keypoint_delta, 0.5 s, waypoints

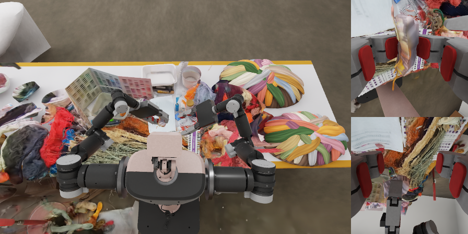R 54 1226 574, -69 73 -3, 11 7 -99, 100. L -59 1229 600, 54 84 4, 84 -54 -5, 15. Camera 1473, 1 89 46, 100 -1 0

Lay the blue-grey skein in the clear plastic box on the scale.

R500496498495500499513508493 L478498507491507506497501506
